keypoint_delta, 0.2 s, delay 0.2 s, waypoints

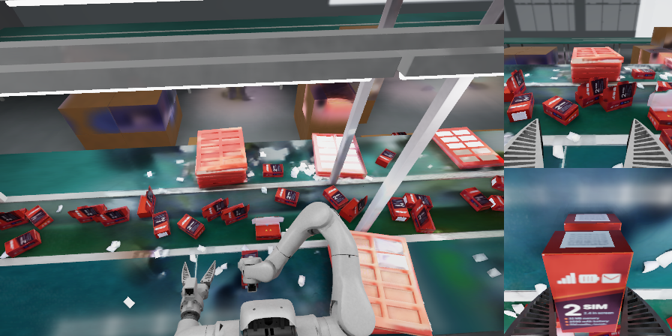R -26 1213 485, -4 90 44, -100 -1 -5, 95. L -248 1094 436, -5 36 93, 100 0 5, 119. Camera 1324, -1 73 68, 100 2 0

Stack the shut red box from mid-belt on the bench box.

R496510500459499498541501502
